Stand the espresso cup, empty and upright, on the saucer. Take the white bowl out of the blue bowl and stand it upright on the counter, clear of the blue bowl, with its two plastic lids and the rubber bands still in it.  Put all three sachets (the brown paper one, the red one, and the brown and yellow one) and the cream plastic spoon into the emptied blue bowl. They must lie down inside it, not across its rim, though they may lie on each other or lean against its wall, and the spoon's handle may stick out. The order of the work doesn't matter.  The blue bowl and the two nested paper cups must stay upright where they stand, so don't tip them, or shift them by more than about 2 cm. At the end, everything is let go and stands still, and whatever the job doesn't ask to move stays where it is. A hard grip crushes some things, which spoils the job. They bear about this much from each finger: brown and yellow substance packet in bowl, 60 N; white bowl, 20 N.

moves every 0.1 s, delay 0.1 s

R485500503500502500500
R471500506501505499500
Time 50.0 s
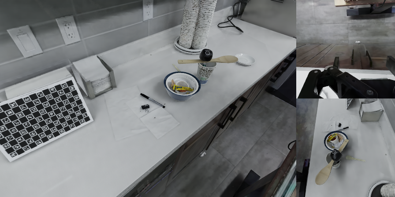C547 R658593373515599503421514440088e682506258

R457500509501507499500
R449500511501508499500
R447500513501508499500
R448500514501509499500
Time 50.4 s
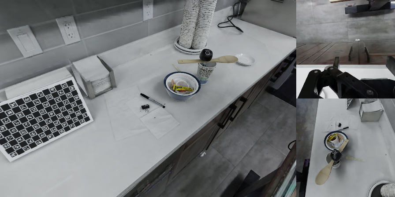C547 R648593374517599503419516444088e680503262

R448500515501509499500
R447500515501510500500
R447500514500510500500
R447500514500509500500
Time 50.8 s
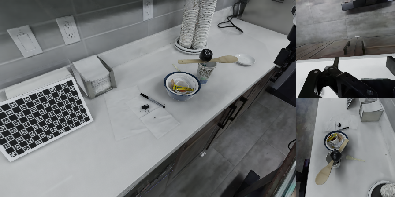C547 R633593377518598504415518450088e675499271

R446500514500509499500
R446501514501509499500
R445501514501510499500
R445501513500510500500
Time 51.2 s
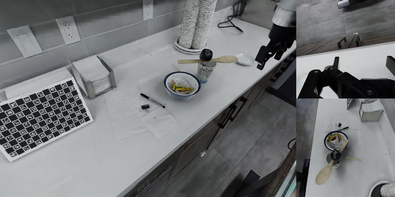C547 R619593381520598504412520457088e668496280

R446501513500510500500
R446501513500510500500
R446501513500510499500
R446501511500509499500
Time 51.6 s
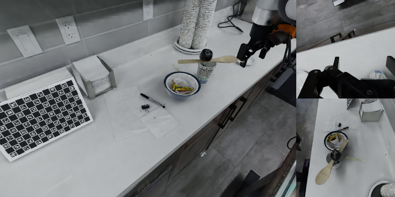C547 R605594384521598504409521465088e661494290

R446500510499509499500
R447500510499510499500
R449499510499510498500
R449499510499510498500
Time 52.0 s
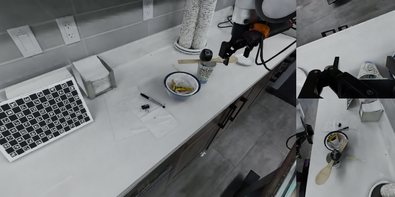C547 R590594388521598504406521472088e654494299

R448500510499510498500
R449500511500510498500
R449500512500510497500
R450500513500509497500
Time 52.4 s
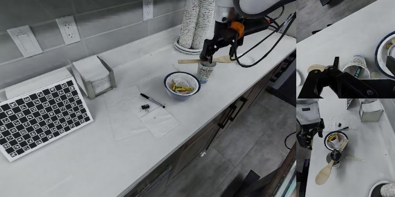C547 R575594390521598502404521480088e646497309

R451499514501509496500
R451499515501509496500
R450499515501509496500
R453500514501509496500
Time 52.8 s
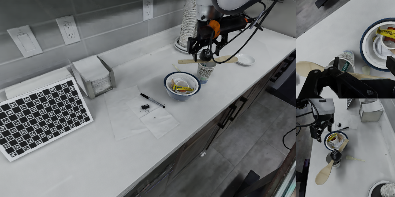C547 R561594393522598501403522487088e637501318

R464500512501507496500
R469500511501506497500
R474499510501505497500
R477498509502505497500
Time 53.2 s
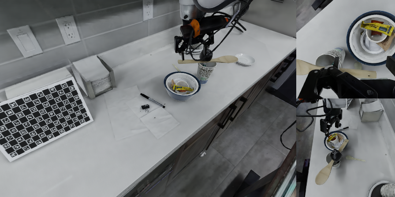C547 R550595396523597500403523493088e629507325

R480498508502505497500
R483498506502504497500
R486498505501504497500
R488498505501503497500
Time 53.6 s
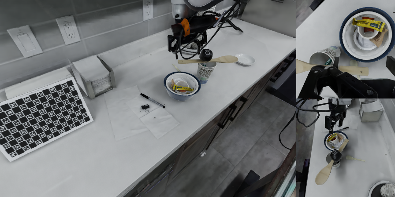C547 R544595397523597500403523496088e625510328

R490498505501503497500
R490499505501503497500
R491499505502503497500
R494499504502503498500
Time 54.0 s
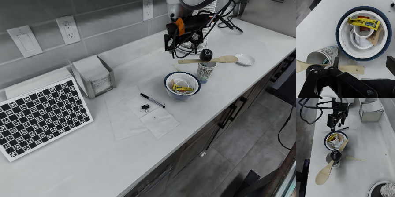C547 R541595398524597499403524498088e622513330

R497499503502502498500
R500498502501502498500
R501498502501501498500
R502498502501501497500
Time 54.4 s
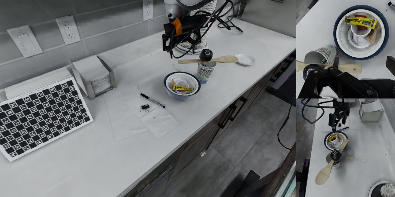C547 R539595399524597499403524499088e621514331

R502498501501501497500
hold
hold
hold
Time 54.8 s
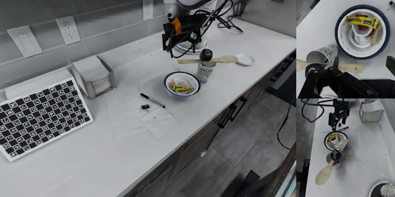C547 R540595399526597500403526500088e620515331

hold
hold
hold
hold
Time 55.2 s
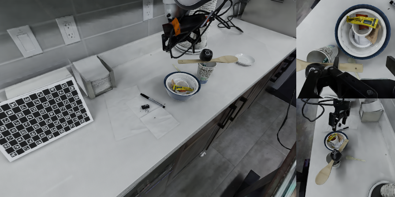C547 R540595399526596500404526500088e620515332

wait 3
R489510499500502500460
R478520498500505500460
R473526498500506500460
R467532498500507500460
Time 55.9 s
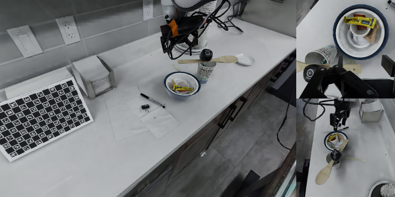C547 R537597398526596500404526503070e618517332

R464534499500508501460
R466530501500508501468
R465530501500508501478
R467529501499508501488
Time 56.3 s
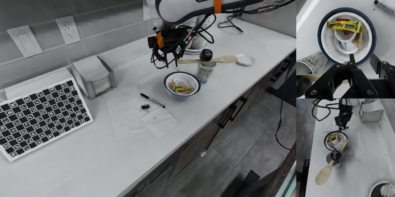C547 R528606397527596498404527509031e611525335

R470526501499508501500
R478525501499506501500
R486523502499504501500
R492519501499502501500
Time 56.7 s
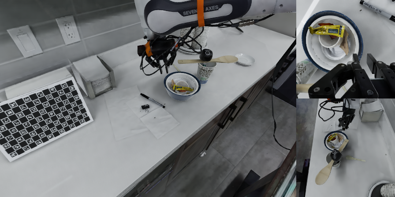C547 R521615397527596497405527515024e605534337

R495512502
R496510502
R497508502
R498510502
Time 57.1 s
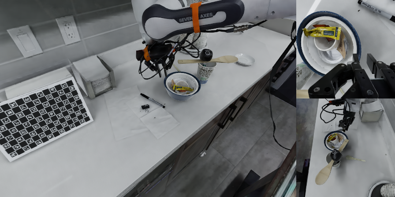C547 R521619397528596496405528515024e603537338

R498511501
R499513501
R500513500
R501510499
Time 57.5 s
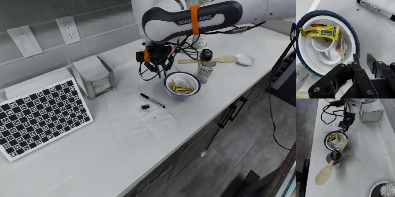C547 R521621397528596496405528515024e603538338

R501507499
R501504499
R501503500
R501503500
